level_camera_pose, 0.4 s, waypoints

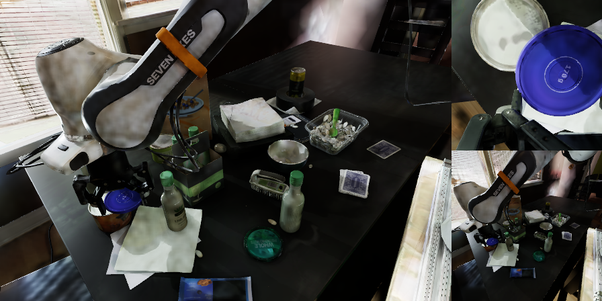R -241 445 398, 0 100 0, 97 0 26, 82. Camera 540, -3 60 80, 100 5 0
R440611350500600500597500526082

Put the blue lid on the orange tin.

R437611351500600501595500532069
